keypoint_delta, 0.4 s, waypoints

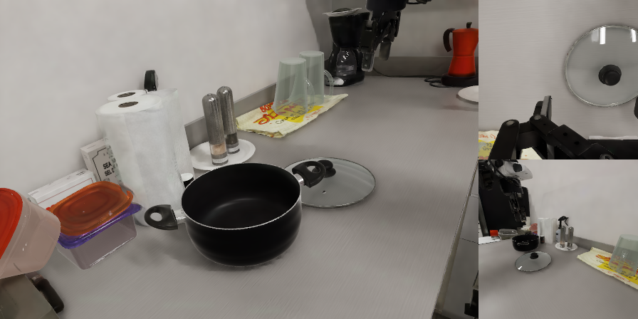R 281 162 719, -4 99 13, -67 7 -74, 83. Camera 442, -5 44 90, 99 12 0

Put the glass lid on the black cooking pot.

R393641507504507479512496472
